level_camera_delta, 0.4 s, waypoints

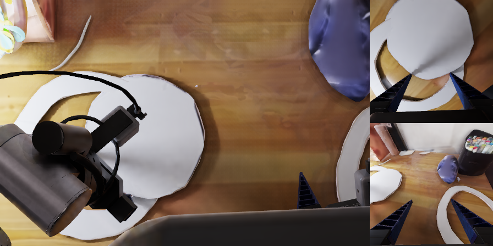R 219 769 123, -17 57 80, 97 -1 22, 103. L -127 857 131, 18 96 19, 72 1 -69, 103. Camera 876, 0 97 24, 100 0 0

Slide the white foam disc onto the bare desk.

L536501538500500500500
